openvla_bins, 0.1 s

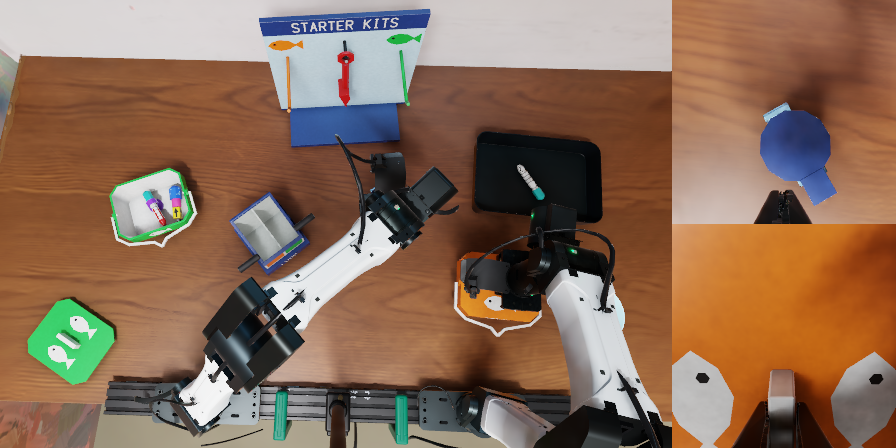R 318 117 785, 1 24 97, 10 -97 24, 9. L 91 -48 807, -4 -27 96, 100 -7 2, 0. Camera 874, 0 -25 -97

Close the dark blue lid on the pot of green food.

128 129 129 127 127 128 0 128 128 128 128 128 128 0
